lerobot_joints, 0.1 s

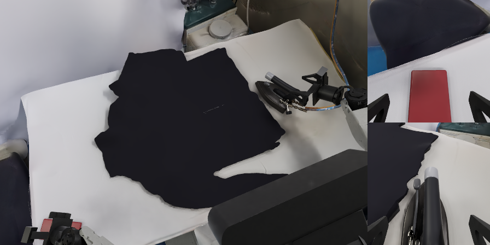R joints 28 -39 -26 101 -25 -21 41, 473 -511 151, 78 38 -50, 44 -90 1, 89. L joints -26 -2 30 -120 38 35 -46, 303 564 86, 36 70 -62, 89 -45 0, 89. Camera 174 107 992, 35 -14 -93, -36 -93 0
{"right_j1.pos": 28.4, "right_j2.pos": -39.4, "right_j3.pos": -26.2, "right_j4.pos": 101.2, "right_j5.pos": -25.4, "right_j6.pos": -20.8, "right_j7.pos": 41.3, "right_grip.pos": 99, "left_j1.pos": -26.4, "left_j2.pos": -1.8, "left_j3.pos": 29.7, "left_j4.pos": -120.0, "left_j5.pos": 38.4, "left_j6.pos": 35.4, "left_j7.pos": -46.1, "left_grip.pos": 99}

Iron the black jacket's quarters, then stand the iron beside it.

{"right_j1.pos": 28.4, "right_j2.pos": -39.4, "right_j3.pos": -26.2, "right_j4.pos": 101.2, "right_j5.pos": -25.4, "right_j6.pos": -20.8, "right_j7.pos": 41.3, "right_grip.pos": 99, "left_j1.pos": -26.3, "left_j2.pos": -2.0, "left_j3.pos": 29.6, "left_j4.pos": -120.2, "left_j5.pos": 37.8, "left_j6.pos": 34.8, "left_j7.pos": -46.1, "left_grip.pos": 100}
